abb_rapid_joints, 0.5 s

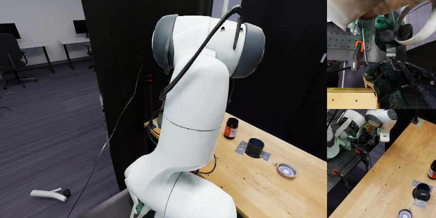R joints 25 12 19 -154 20 145 21, 183 255 15, -42 -3 -91, -9 100 1, 19. Camera -148 -168 722, 47 71 -53, 83 -55 0
MoveAbsJ [25.4,12.3,19.3,-154.3,20.0,145.5,20.6], vmax, fine, tool0;
g_MoveTo 19.3;

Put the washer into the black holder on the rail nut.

MoveAbsJ [21.3,2.3,14.8,-146.8,13.4,129.2,20.1], vmax, fine, tool0;
g_MoveTo 0.0;
